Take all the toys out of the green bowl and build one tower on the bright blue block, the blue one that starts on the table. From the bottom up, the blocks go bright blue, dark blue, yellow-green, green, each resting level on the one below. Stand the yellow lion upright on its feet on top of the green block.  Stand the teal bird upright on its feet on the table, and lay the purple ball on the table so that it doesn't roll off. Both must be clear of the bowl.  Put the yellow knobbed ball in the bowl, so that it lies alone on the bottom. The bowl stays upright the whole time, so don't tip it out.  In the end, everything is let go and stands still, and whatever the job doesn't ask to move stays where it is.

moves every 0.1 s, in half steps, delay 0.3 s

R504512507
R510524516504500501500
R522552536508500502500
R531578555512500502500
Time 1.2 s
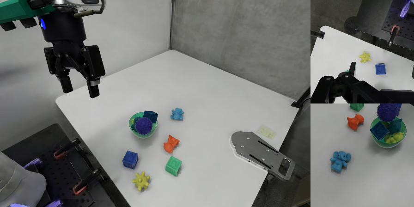C543 R458558317507594467412521542088e364483262

R542608575515500505500
R549628588517502505500
R552640597517502507500
R553644600519504508500
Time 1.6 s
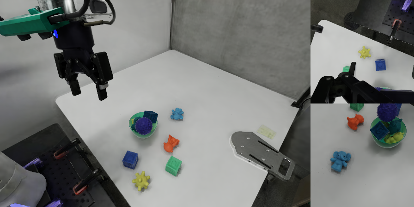C543 R462565322508595470411520541088e368481265

R555646602518504510500
R557644603519504508500
R558642603517504507500
R562640605517504507500
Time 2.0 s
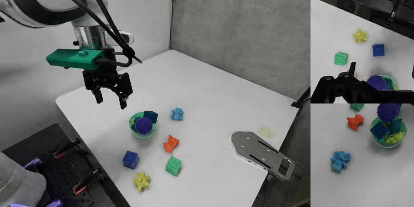C543 R469584335507598479410515542088e381475276

R566640606517502507500
R570642607517500507500
R567634596515498507500
R565624589513498506500
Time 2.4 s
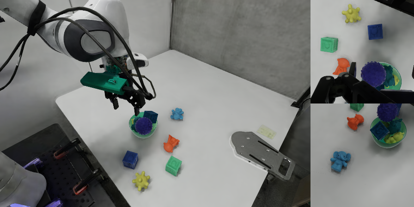C543 R476605349504599489411509544088e399473292

R552596570511498503500
R541570556510498503500
R528540540506498502500
R518516524
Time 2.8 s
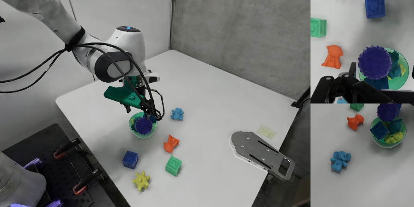C543 R484624362501600496411503545088e416479310

R512502514
R507496511
R506496508
R505498506
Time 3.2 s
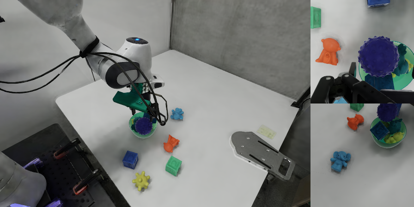C543 R487631367500600498410501544088e423483317

R503498505
hold
hold
hold
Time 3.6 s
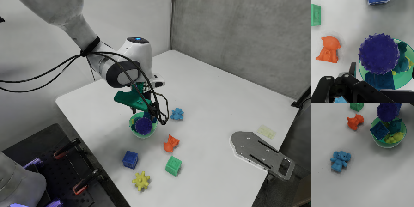C543 R488631368500600499410501544088e423483317

hold
hold
hold
hold
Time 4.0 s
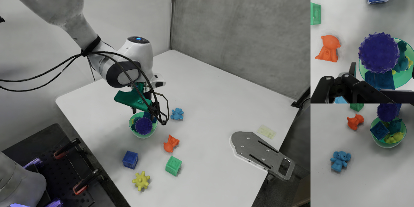C543 R488631368500600499410500544088e424484317

R505512504
R508520507
R509542505
R505560504
R504576501
R504584501
R500574500
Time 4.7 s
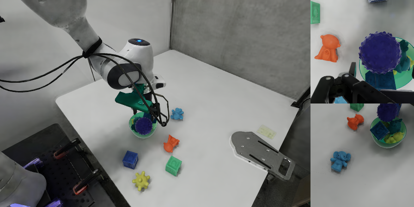C543 R488633368500600500410500544088e425485319

R499562498
R499544498
R499528498
R500512500
